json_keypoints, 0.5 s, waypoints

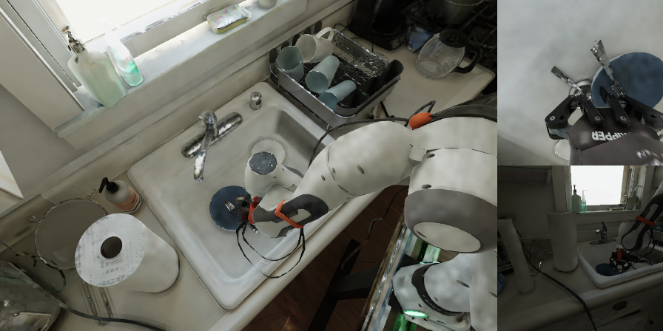R 552 28 -126, 3 2 -100, 85 53 4, 39. Camera 398 306 806, 25 -39 -88, -85 -53 -1
{"arm": {"points": [548.2, 25.8, -6.3, 527.3, 12.5, -127.3, 577.0, 43.3, -125.1]}}

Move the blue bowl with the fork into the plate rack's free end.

{"arm": {"points": [548.9, 23.5, -7.2, 545.7, 21.1, -127.6, 562.4, 32.2, -126.6]}}
